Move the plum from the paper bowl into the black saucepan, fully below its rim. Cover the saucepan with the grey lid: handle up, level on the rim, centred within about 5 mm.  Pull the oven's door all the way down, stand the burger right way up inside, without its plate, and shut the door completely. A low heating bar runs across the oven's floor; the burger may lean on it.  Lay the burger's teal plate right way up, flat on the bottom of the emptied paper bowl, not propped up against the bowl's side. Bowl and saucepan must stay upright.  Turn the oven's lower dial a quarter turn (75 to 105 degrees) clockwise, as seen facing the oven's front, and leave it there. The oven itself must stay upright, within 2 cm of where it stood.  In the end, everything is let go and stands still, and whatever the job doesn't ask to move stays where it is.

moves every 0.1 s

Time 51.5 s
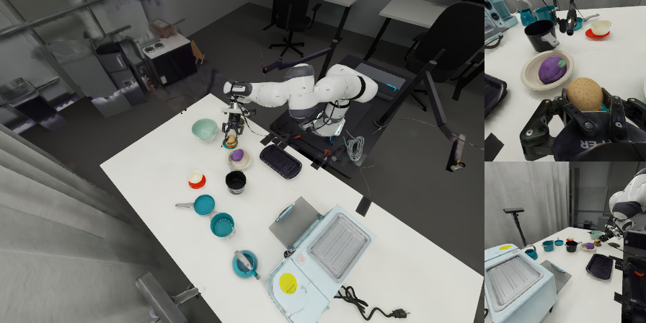C558 R481736432483554418405514529065e563633417

R501470500
R506453491500498501490
R510439482500495501490
R519431468499492501490
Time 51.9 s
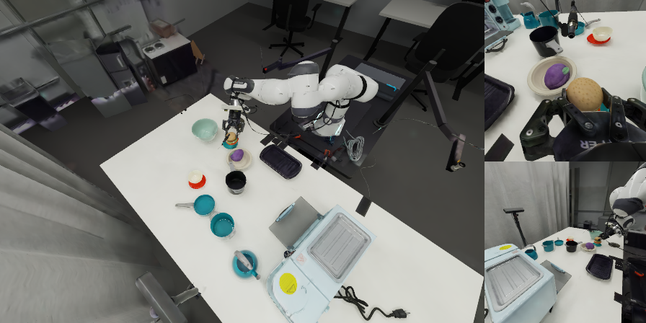C558 R482727431484555418405513527065e566627414

R526430458499491501490
R531432453498490502490
R534434451498490502490
R537438449498489502490
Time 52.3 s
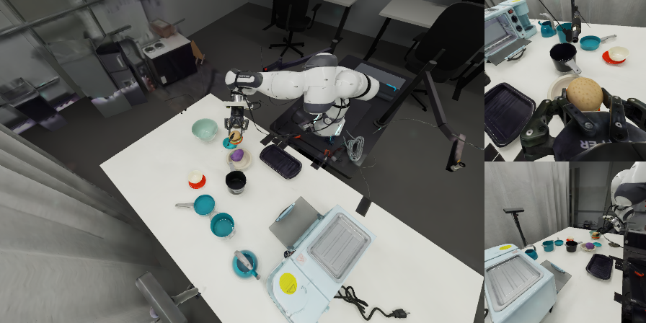C558 R490710417492556417402512518065e577616407

R538441448498489502490
R536454451498489502490
R534465454497489502490
R531475458497489502490
